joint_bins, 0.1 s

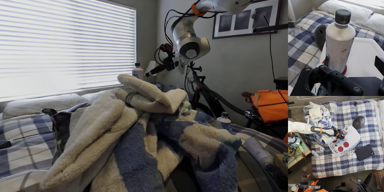R joints -26 28 -10 -97 104 152 61, 694 -434 384, 88 -11 -47, -8 -99 8, 89. Camera 439 432 479, 30 -92 -24, -95 -31 1

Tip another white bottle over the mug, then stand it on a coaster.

125 125 123 123 110 123 137 254
